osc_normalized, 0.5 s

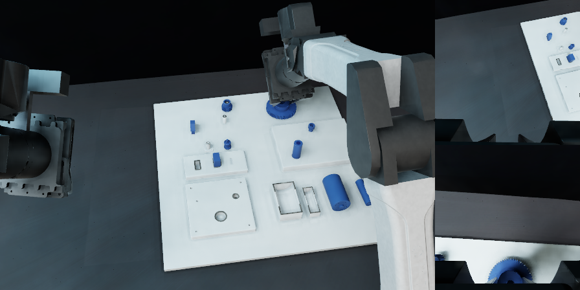R 556 -228 32, 63 3 -78, 4 -100 -1, 30. L 297 169 178, 59 -16 -79, -26 -97 0, 30. Camera -112 -3 708, 64 -9 -76, -15 -99 -2

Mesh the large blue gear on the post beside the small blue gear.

[-0.007, 0.006, 0.093, 0.000, 0.004, 0.000, 0.52, 0.000, 0.000, 0.000, 0.000, 0.000, 0.000, 0.20]
